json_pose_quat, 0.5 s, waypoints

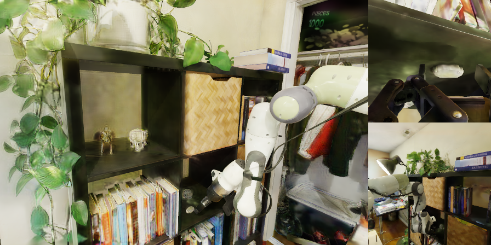R 656 121 -686, 53 16 -83, -28 96 1, 69. Camera 79 696 -103, 77 -61 -19, -62 -79 3
{"arm": {"position": [0.656, 0.121, -0.686], "rotation": [0.287, -0.136, 0.947, 0.044], "gripper": 0.069}}

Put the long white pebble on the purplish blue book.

{"arm": {"position": [0.652, 0.128, -0.687], "rotation": [0.283, -0.129, 0.950, 0.037]}}
